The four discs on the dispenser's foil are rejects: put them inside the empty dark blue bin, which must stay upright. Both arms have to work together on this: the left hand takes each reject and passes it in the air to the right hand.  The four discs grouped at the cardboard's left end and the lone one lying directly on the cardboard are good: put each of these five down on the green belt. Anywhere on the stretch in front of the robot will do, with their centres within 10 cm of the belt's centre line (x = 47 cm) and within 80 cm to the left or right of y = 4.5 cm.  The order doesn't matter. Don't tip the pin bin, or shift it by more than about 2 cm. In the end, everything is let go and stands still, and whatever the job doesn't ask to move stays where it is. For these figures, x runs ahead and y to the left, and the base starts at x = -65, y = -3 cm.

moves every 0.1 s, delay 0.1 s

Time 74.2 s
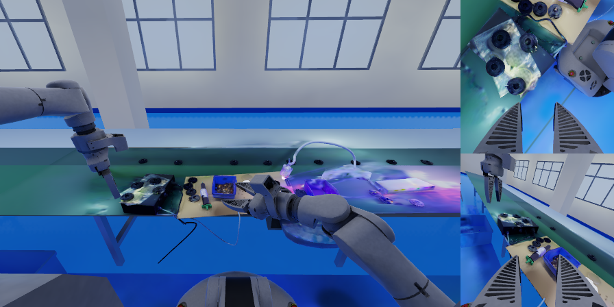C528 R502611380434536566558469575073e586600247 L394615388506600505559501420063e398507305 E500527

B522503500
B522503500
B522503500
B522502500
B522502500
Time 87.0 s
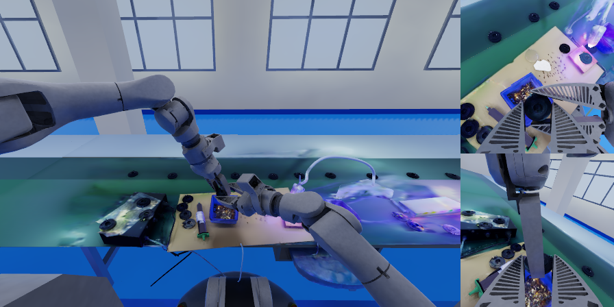C528 R492616389434537566558469575055e579601257 L494614388533592522575488435051e411509319 E500527

L500501500500500500513
L500500500500500500511
hold
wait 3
L497494499
L495488497
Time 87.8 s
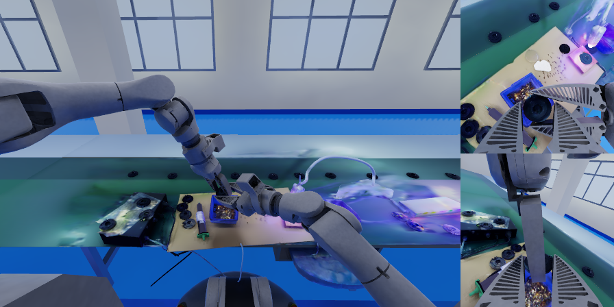C528 R491615389434536566558469575055e580601256 L494614388534592522575488435061e410508318 E500527

R512502498 L488483497
R523503495 L482482497
R539506491499502500490 L473487496500501502500e489483488
R549508486499504501490 L465492496499502503500e490482488
R558511483497509503490 L457495500499503505500
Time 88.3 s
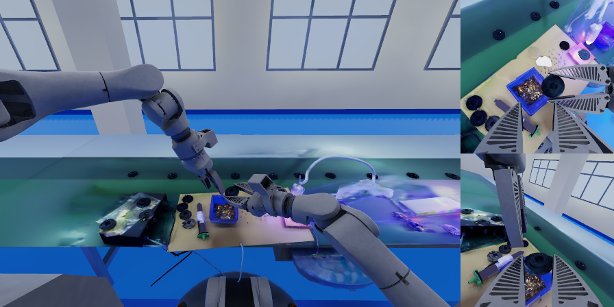C528 R506615388436535569561469573055e584600249 L484608385532593520574489434061e406505314 E500527

R562514480495513504490 L454501499498504506500
R565515480494515504490 L452508497497504506500
R565515480494516505490 L452509497497504506500
R566515481494516505490 L452511496497504507500e497487493
R566514481495516505490 L453510496498504507500e499484494
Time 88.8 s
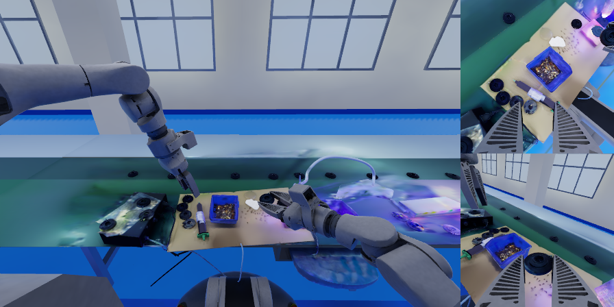C528 R538619380453536580580479557055e585597229 L460614383522597512570493429061e403501311 E500527

R567513482495516505490 L456502504500505505500
R566512483495516505490 L457503504499505505500
R567511485495516505490 L456507501498505506500
R567511485495516505490 L456508501499505506500
R568511486495516505490 L459509501499504505500
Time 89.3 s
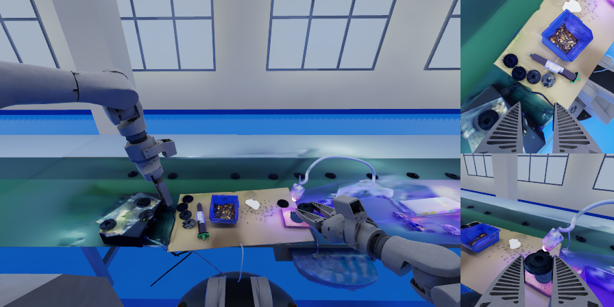C528 R572623373473539588594490533055e580595216 L437619382512599507563498422061e402498309 E500527

R568511487495516505490 L462510501499504505500
R565511488495515504490 L467510501499503504500
R561510488495514504490 L472511501499502503500
R551507490497510503490 L480513501
R543505493498507502490 L487515501
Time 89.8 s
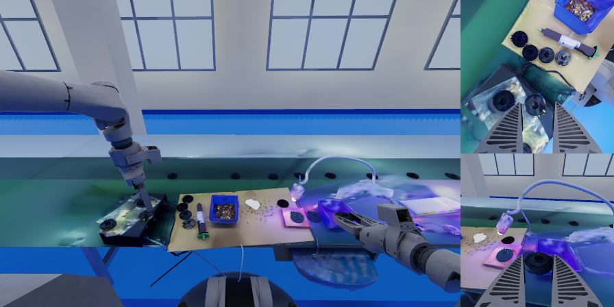C528 R603627367491544589599498511055e577595215 L422625382507600505560500420061e402499309 E500527

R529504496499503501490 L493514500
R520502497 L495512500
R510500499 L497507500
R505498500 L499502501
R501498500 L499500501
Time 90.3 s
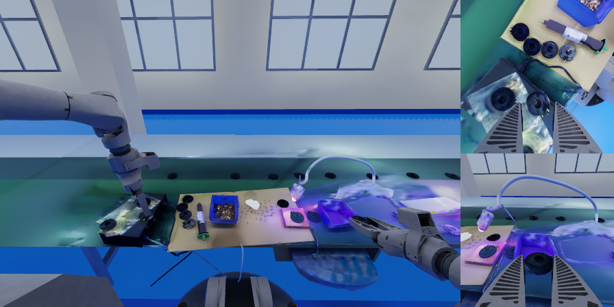C528 R611629366493545589600499508055e579595216 L420629382507600505560500420061e401501310 E500527

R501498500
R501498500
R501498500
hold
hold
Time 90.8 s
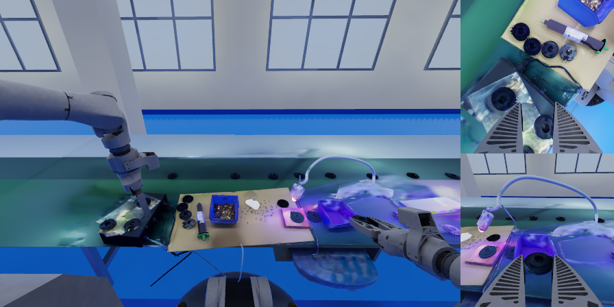C528 R611628366493545589600499508055e579595216 L420629382506600505560500420061e401501309 E500527

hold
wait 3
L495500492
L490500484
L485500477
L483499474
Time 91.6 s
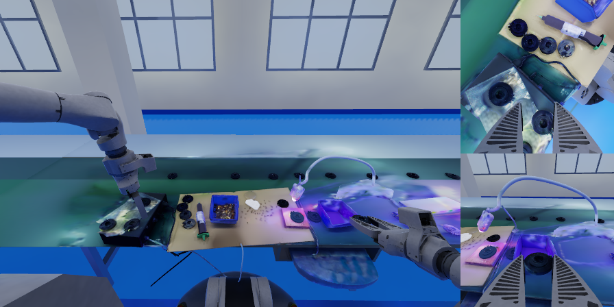C528 R611628366493545589600499508055e579595216 L417630377507600505559500419061e397501305 E500527

L486498478
L490498484
L494499492
L497500497
hold
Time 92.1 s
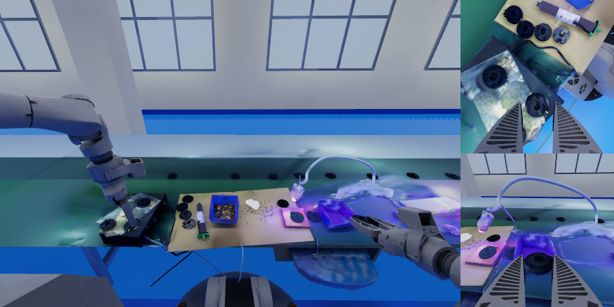C528 R611628366493545589600499508055e580595218 L413629370507600505559500420061e392501299 E500527

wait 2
R500503509499500500490 L499503499
R499506518498500500490 L498506499
R496511528495499500490 L498508499
R497513534494499499490 L499509499
R498517538493499498490 L499509499
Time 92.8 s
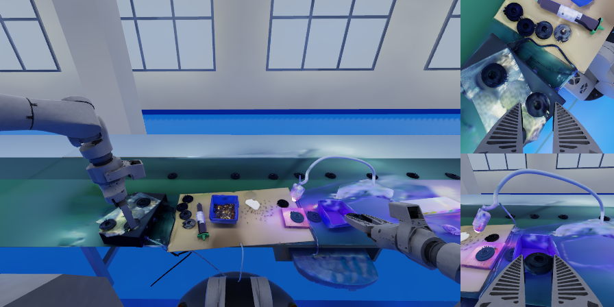C528 R610632374492550586600500509054e583597226 L412631370506600505560500420061e392502299 E500527

R499521538493499499490 L500509499
R500522534496500499490 L501508500
R501521529 L502507500
R500518523 L502505500
R501515519 L502504499
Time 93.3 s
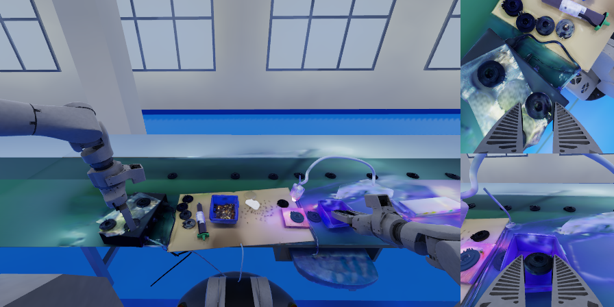C528 R609643389491556583599500510054e586599241 L411635370506600505560500420061e392503300 E500527

R501511514 L502503500
R500508511 L502503500
R500504506500500499514 L502502500500500500469
R500502503500500499506 L502501500500500500469
R500501502500500499505 L502500500500500499480
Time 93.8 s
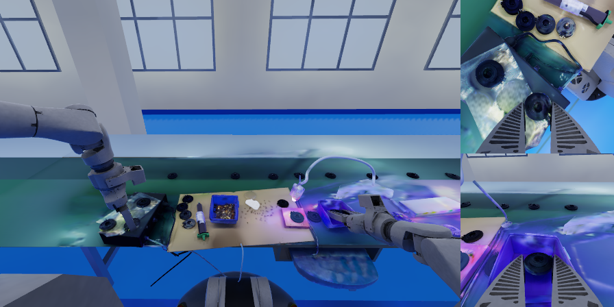C528 R609646392492555583599500510061e586600245 L411636370506600505560501420050e392503300 E500527

R500501501 L502500499500500499480
L502500499500500500480
hold
hold
hold
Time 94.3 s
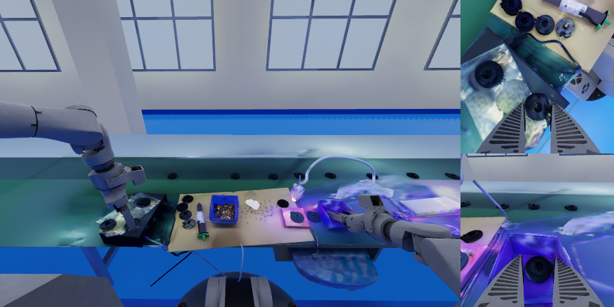C528 R609646393492555583599499510060e586600244 L412636370506600505560501420050e392503300 E500527

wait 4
R501493492 L500494500
R501485484 L500487500
R504475471 L502479501
R502469462 L504475502
R499464455499498501500 L514475505501499498490
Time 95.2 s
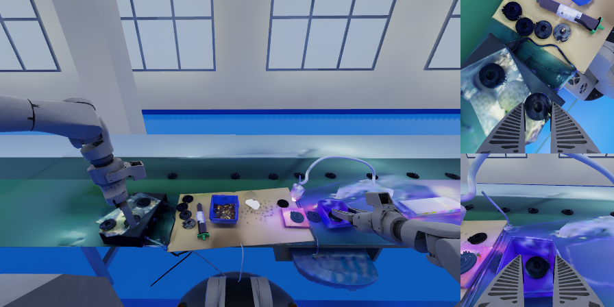C528 R611636384493555583600498510060e587598238 L413629370506600505560500420050e392501299 E500527

R496463452500497501500 L524477508502498497490
R482470462501494499500 L535483509502497496490
R467478472502491499500 L540487509502497496490
R451485487503488498500 L542494508501497496490
R440490498505486498500 L542497508501496495490
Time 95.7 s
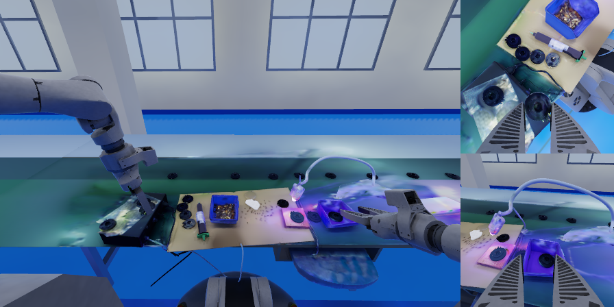C528 R600621370484552584598495521060e588595225 L431619375514599510564499423050e394498301 E500527

R432494504505485497500 L543500508501496495490
R433495506506485497500 L542501507501496496490
R433494508506485497504 L543501507501496496490
R434494508506485497500 L543500508502496495490
R434492509506485496506 L543500509502496495490e514498513
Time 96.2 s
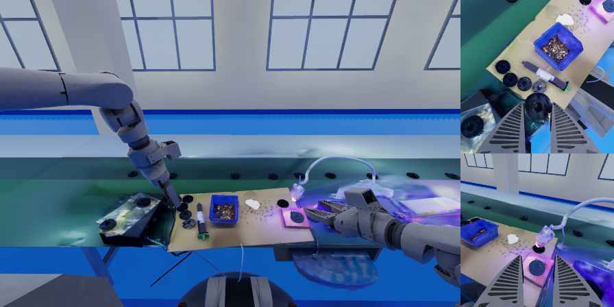C528 R562619374462545581587487548064e589595224 L456618379523596514570494429050e400500307 E500527

R435490509507485496500 L544499510502497495490e516496514
R436490509507485497505 L545494516503497495490
R436490510507485497500 L546494515503496495490
R435489510507486496505 L543498511502496496490
R435488510507486496500 L540498510502497496490
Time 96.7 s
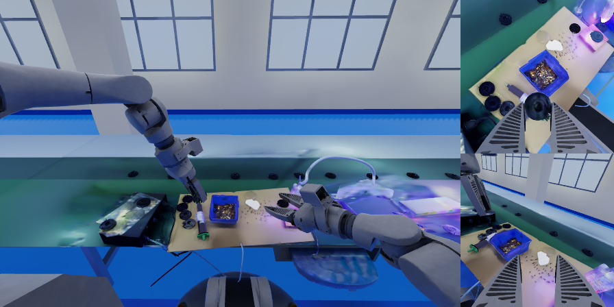C528 R531616377446540574572477565070e591596232 L476616384529594519573491433050e406500312 E500527

R441488510507487497500 L535498509502498496490
R445488510506487497500 L531498508502498497490
R454489508504491498500 L525499507
R462489508503495499500 L522499506501499499490
R474493506 L516499505
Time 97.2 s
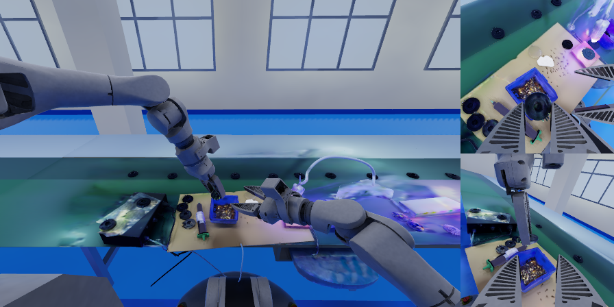C528 R504613380434537566558469575072e590598246 L491614387533592522575489435050e411500317 E500527

R483495506 L512500504
R492498504 L506500503
R498499502 L503500502
L501500502
hold
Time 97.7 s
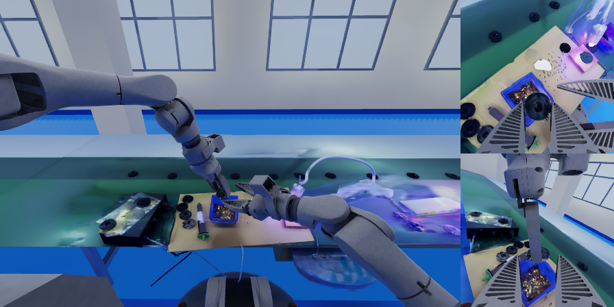C528 R500612381434536566558469575072e587599250 L494614388533592522575489435050e414500318 E500527

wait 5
R495501505
R490503511
R486504515
R486504516
R488503514
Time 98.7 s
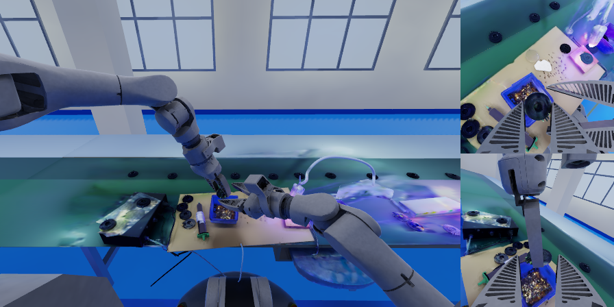C528 R495614386434537566558469575072e584600254 L494614389533592522575489435050e414500318 E500527

R489502512
R491501508
R493500506
R496499503
R498498501
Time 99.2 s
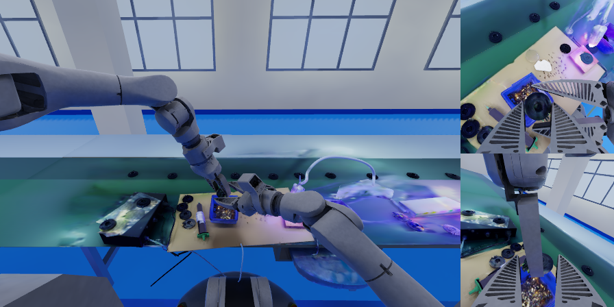C528 R492616390435537566558469575072e582601258 L494614389533592522575489435050e414500318 E500527

R499498500501499500460
R499499500501499500460
R499499500501500500476
R499499500500500500476
R499500500500500500476
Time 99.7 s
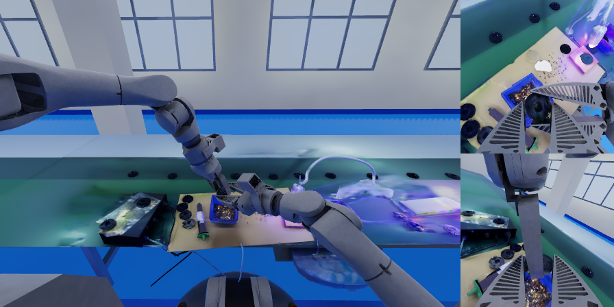C528 R492615390434536566558469575054e581601258 L494614389533592523575489435050e414500318 E500527

hold
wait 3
L500500499500500499514
L500500500500500499513
L500500500500500500512
hold
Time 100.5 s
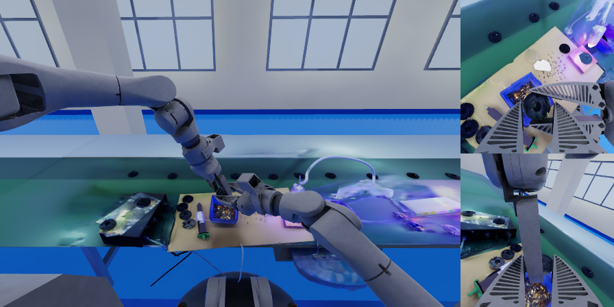C528 R492615390434536566558469575054e581601258 L494614388533592522575488435061e413500318 E500527

hold
hold
hold
L497493499
L495486497
R512501498 L487482496
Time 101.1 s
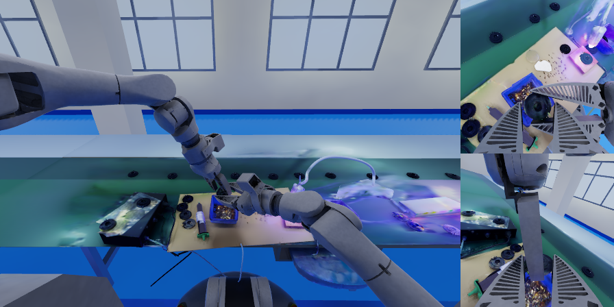C528 R492615390434536566558469575054e583600257 L493612388533592523575489435061e412499317 E500527

R523502495 L479482497
R539506489499502501490 L467488501499502502500
R548509485498504501490 L458495503498503504500
R557513481496509502490 L452502505498503505500
R561514479495512504490 L450506506497503505500
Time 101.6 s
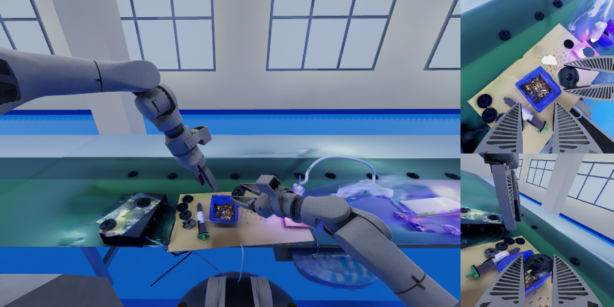C528 R512615387439535571564470571054e588599246 L477608389530593520573491432061e408497314 E500527

R564515478494514505490 L449510506497504506500
R564515478494515505490 L450510507497504506500
R564514479494515505490 L451510507497504506500e506493501
R564514480494515505490 L451510508498504506500e508493503
R565513482494515505490 L454506512499505506500
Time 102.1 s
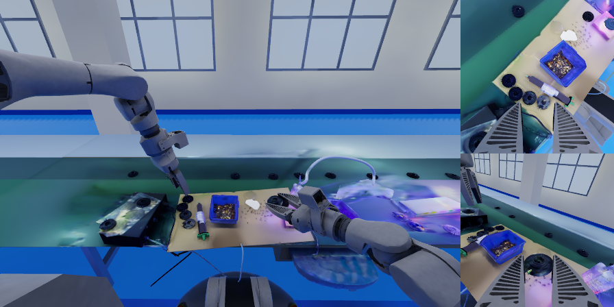C528 R546620379456537582583481553054e588596226 L450614392520597512569495427061e409496314 E500527

R565512483494515505490 L454506511498505505500
R566512485494515505490 L454508510498505505500
R566512486494516505490 L453509510498504506500
R566512486495516505490 L455510510498504506500
R567511487495516505490 L457513509498505506500
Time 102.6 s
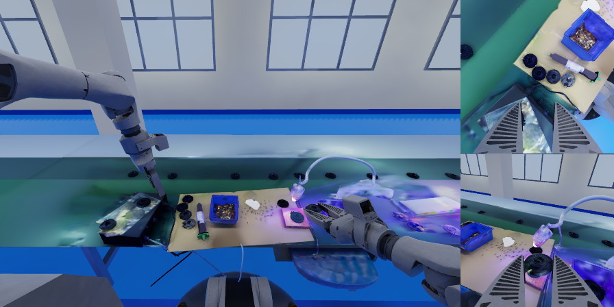C528 R579623373476540588595491530054e584594216 L426619396511599508563499422061e413497316 E500527

R564511488495514505490 L463515507498504504500e505517509
R560510489495513505490 L468515505498503503500e503518508
R548508491496509504490 L476519501
R539505494498506503490 L483521501
R527504496499503501490 L491518499
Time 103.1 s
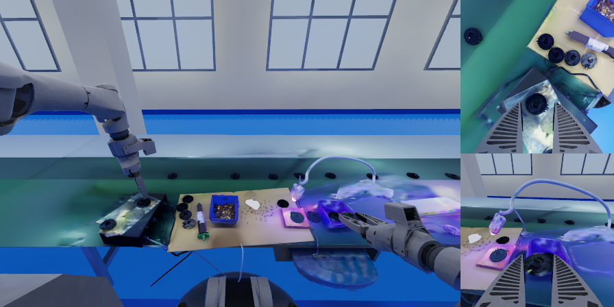C528 R606627368491545589599499511054e582594216 L411626400507600506560500420061e415503320 E500527

R519503497 L497515498
R509499498 L500508499
R504498499 L501504500
hold
hold
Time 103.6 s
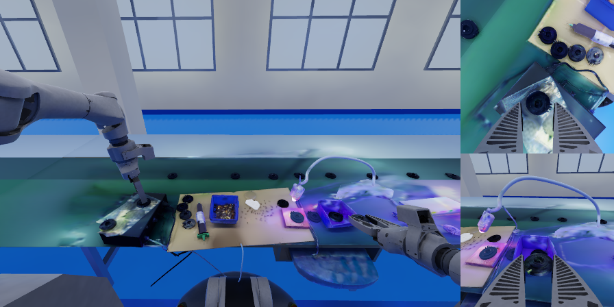C528 R611628367492545589600499510054e583594217 L410629399507600505560500420061e416506321 E500527

hold
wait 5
R499505509498500500490 L500504500
R497511517496500500490 L500507500
R495518527494500500490 L500510499
R497521532492500499490 L500510499
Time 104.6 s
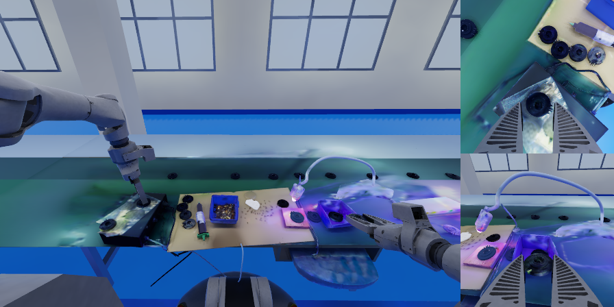C528 R610632372491550586599500510054e585596223 L410631399507600505560500420061e416508321 E500527

R499522533494500498490 L500509499
R499521532496500498490 L501508500
R499520526 L501507500
R500516522 L500507499
R501511516 L500505499
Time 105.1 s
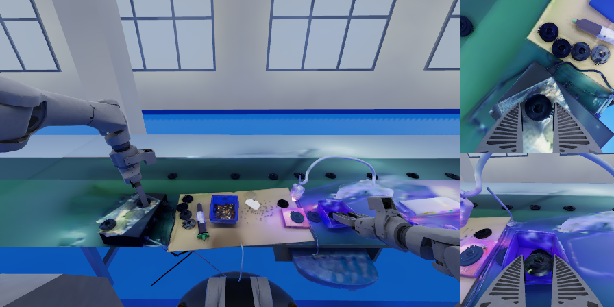C528 R609643385491556582599500511054e588598237 L410635399507600505560500420061e416510322 E500527

R500508512 L500504500
R500504507500500500514 L500502500500500500468
R500501503500500500506 L500501500500500500468
R499500501500500499505 L501500498500500500480
L501500498500500500480
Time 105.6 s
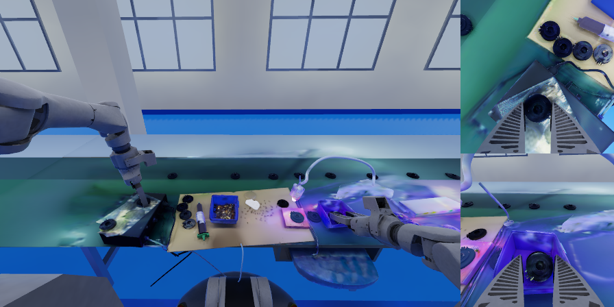C528 R609644388491556583599500510060e588599240 L410636400506600506559501420051e416510322 E500527

L500500498500500500480
hold
hold
hold
hold
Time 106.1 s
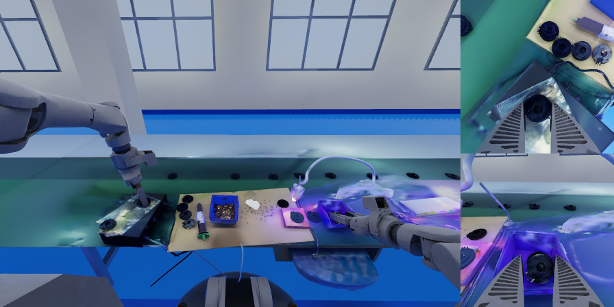C528 R609645388492556583599499510060e588598239 L411636399507600506559501420051e416509322 E500527

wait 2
R501491492 L500493500
R502483484 L500485501
R505471470 L505476501
R503464460 L508472500
R493462459500498501500 L520473499501499498490
R484464462500496500500 L531475498502497496490
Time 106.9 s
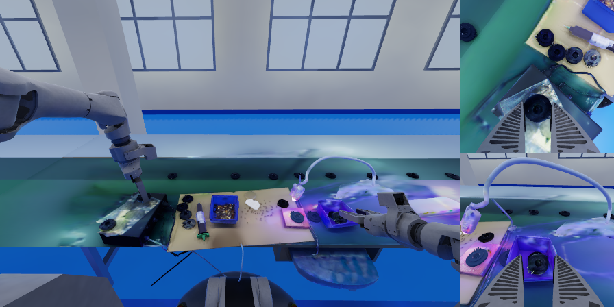C528 R610628375492555583599499511060e589596231 L415626398507600505560500420051e414504319 E500527

R465474476502492499500 L542481497502496495490
R450483488504489498500 L546486495503496495490
R435490499505485498500 L549491494503496495490
R430493505506484497500 L548493493502496494490
R428493508507483496500 L548496493502496494490
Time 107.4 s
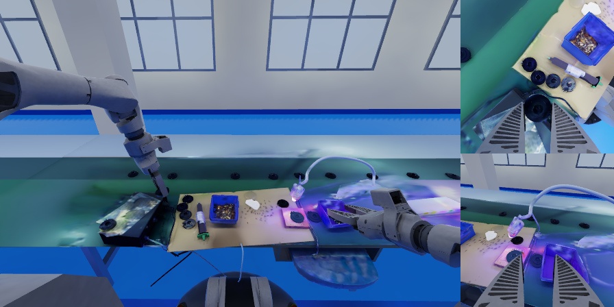C528 R585620371477550584595494530060e589594222 L439619396517598511566497425051e410499316 E500527

R430492509507483496500 L548498492502496495490
R430492509507483497506 L548499491501496495490
R430491510507483497506 L548499491501496495490
R430491510507483496507 L548499491502496495490e496512501
R430489510507483496500 L549499491502496495490
